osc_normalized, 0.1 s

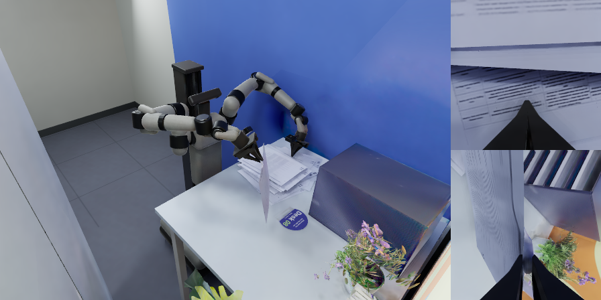R 503 -84 291, 52 47 -71, 53 47 70, 8. L 344 352 28, 3 -43 -90, -100 -5 -1, 0. Base. Camera 1099 -742 933, -64 52 -56, 64 77 0

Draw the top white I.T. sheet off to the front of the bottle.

[0.042, -0.112, -0.001, 0.006, -0.008, -0.055, 1.00, 0.000, 0.000, 0.000, 0.000, 0.000, 0.000, 1.00, 0.000, 0.000, 0.000]
